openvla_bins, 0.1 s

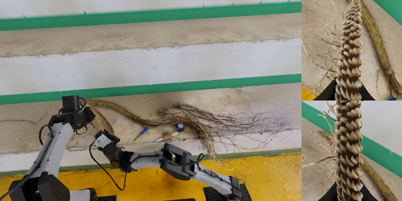R -255 176 799, -51 -59 62, 77 -63 3, 18. L -325 89 780, -2 5 100, 77 -63 5, 18. Camera 846, -3 -67 -74

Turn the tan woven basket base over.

127 127 134 135 138 120 0 123 130 134 135 137 119 0
